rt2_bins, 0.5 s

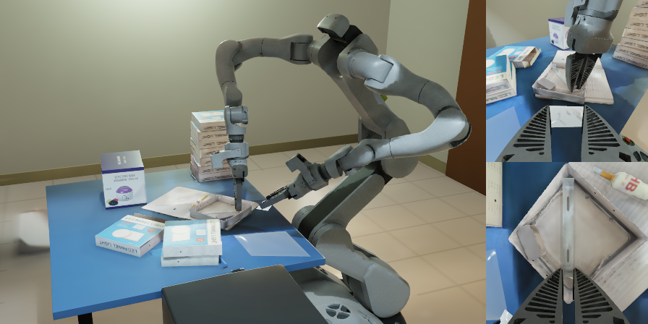R 376 -16 38, 4 20 -98, -21 -96 -21, 18. L 303 82 89, 61 -54 -58, -66 -75 0, 60. Camera 970 1691 872, -32 -88 -34, -94 34 0

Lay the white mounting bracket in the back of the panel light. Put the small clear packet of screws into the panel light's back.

0 128 128 128 128 128 128 190 128 128 128 128 128 128 142
